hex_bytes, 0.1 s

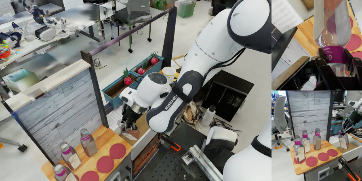R -56 728 486, -40 92 3, 26 14 -96, 39. Camera 919, 0 71 71, 100 0 0

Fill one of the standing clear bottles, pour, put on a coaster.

7938528247E67C17FBFFE
